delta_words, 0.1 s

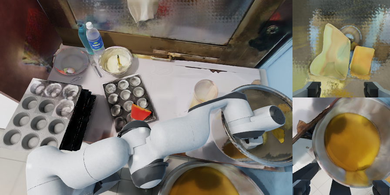R 205 650 -171, 1 100 -1, 63 -2 -78, 78. L 425 828 200, -11 99 5, 20 7 -98, 55. Camera 966, 0 91 42, 100 0 0

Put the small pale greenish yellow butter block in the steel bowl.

L right 17 up 23 away 8 tipaway 4 tipright 6 close 1
